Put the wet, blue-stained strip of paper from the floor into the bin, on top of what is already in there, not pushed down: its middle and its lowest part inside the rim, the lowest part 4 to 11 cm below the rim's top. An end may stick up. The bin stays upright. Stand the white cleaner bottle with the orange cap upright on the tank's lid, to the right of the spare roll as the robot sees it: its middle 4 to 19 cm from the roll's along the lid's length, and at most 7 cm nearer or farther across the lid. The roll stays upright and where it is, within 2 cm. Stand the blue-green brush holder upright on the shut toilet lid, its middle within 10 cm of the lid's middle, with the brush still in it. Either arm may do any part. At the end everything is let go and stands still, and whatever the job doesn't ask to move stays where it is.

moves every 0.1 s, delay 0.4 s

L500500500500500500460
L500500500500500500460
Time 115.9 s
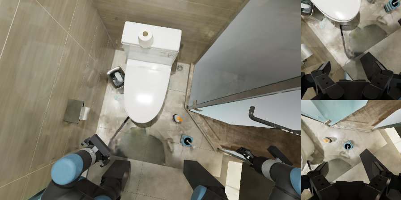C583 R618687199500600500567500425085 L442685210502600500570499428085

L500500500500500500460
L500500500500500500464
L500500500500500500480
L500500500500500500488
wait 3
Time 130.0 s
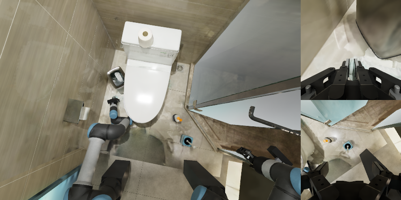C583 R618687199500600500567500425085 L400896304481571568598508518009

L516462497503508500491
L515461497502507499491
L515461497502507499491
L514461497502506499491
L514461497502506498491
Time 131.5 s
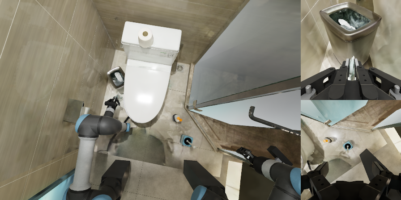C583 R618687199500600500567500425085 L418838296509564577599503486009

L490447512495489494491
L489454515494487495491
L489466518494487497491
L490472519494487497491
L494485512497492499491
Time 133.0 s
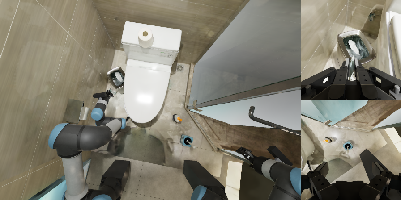C583 R618687199500600500567500425085 L413797304502573569598486511009

L496491515497492499491
L496492515497492499491
L497492515497492499491
L497493512497494500491
L498494513497494500491
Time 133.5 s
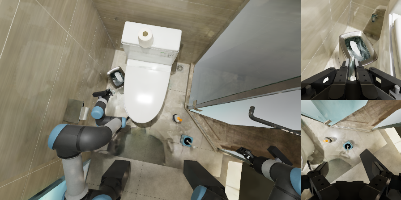C583 R618687199500600500567500425085 L412795306499574567598487516009

L498495514497494500491
L499495517497493500491
L499495516497493500491
L499494517497493501491
L499495513498494500491
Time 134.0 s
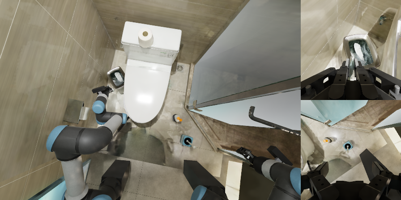C583 R618687199500600500567500425085 L411793312493578563595487527009

L500496514498495500491
L500497514498494500491
L501497517498494501491
L501499516497493501491
L501500516497494501491
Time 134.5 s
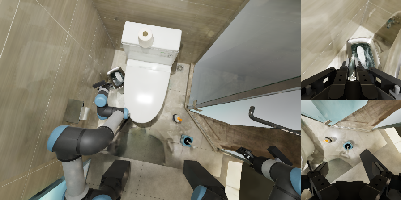C583 R618687199500600500567500425085 L410792319486581558592489538009

L500501512497495500491
L501503512498496500491
L502504512497495501491
L502505515497494501491
L502505514496494501491
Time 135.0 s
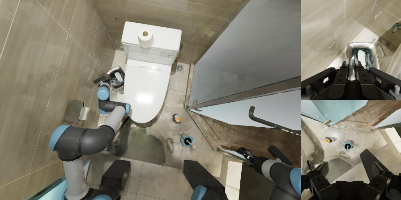C583 R618687199500600500567500425085 L410791326480582553588492547009

L502506514497495501491
L502505511497496501491
L502506511497496501491
L503506512497495500491
L504507514497495501491
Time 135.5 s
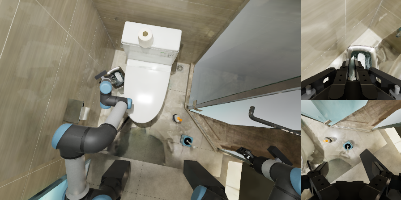C583 R618687199500600500567500425085 L411791333475584547584495554009

L504506514497495501491
L504506513497496501491
L503506510497496500491
L501512504
L499517500
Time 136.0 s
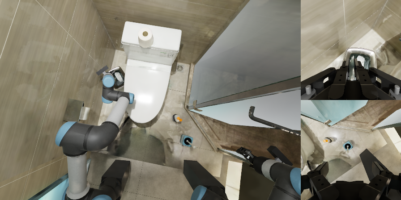C583 R618687199500600500567500425085 L413791339470586542580498560009

L499521497
L498521498
L498521497
L498521498
L498517498
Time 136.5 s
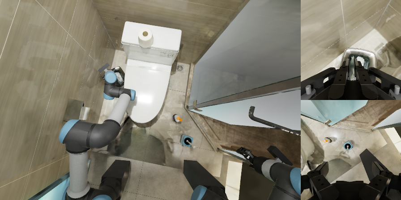C583 R618687199500600500567500425085 L413794343469587539577500564009

L498517498
L498518497
L498520497
L497520497
L497520497
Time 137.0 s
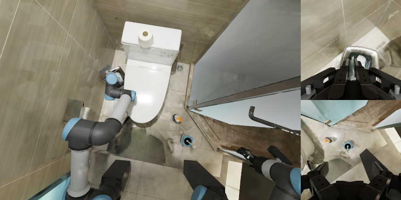C583 R618687199500600500567500425085 L413802342469587539577500564009

L497521497
L498517498
L498517498
L498518498
L497520497
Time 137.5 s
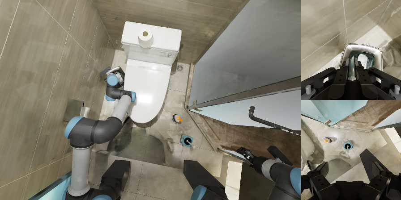C583 R618687199500600500567500425085 L413809341468587539577500564009

L497520497
L497520497
L498521497
L498517497
L496517496
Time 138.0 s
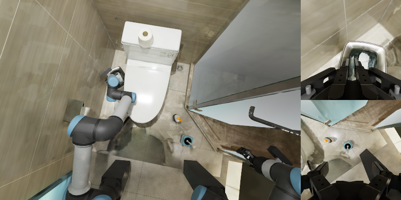C583 R618687199500600500567500425085 L412815341468587539577500564009

L494517496
L492519495
L493516495
L495512496
L498509497
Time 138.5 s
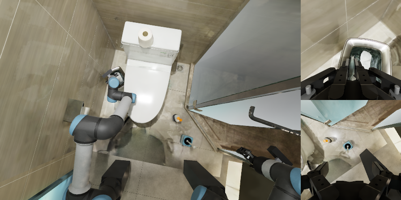C583 R618687199500600500567500425085 L411822340468587539577500564009

L499507498500500500514
L499506498500500500513
L499505499500500500513
L499504498
L499504498
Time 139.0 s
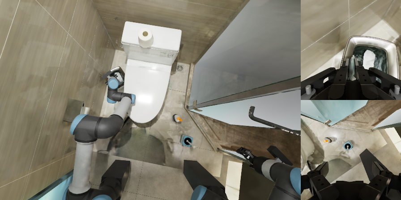C583 R618687199500600500567500425085 L409826339468587539577500564009

L499503498
L499502499
hold
hold
hold
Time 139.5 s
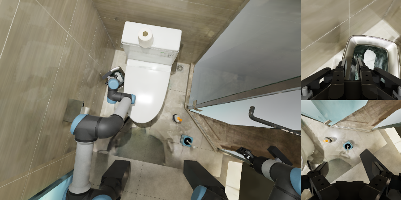C583 R618687199500600500567500425085 L409827339468587539577500564022

hold
L500493500
L500486500
L500468500
L500455501
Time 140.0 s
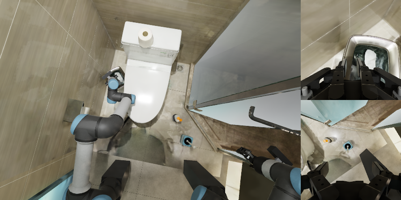C583 R618687199500600500567500425085 L409827339468587539577500564022

L505440498502501503540
L510435495504502506540
L521434487507504509540
L528438483509506510540
L535442478510508508536
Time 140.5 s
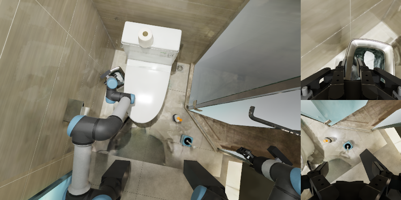C583 R618687199500600500567500425085 L409817338468587538577500564022

L537444477509510504523
L535450478507509502510
L531454480506508501500
L523466485505505501500
L517474489504503501500
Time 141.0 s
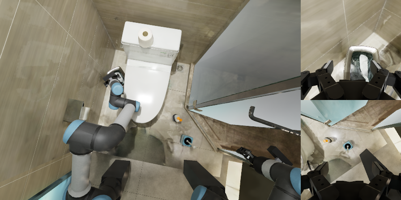C583 R618687199500600500567500425085 L420791330461577550582504557079

L508485496
L504490499
L501494501
L502494501
L501494501
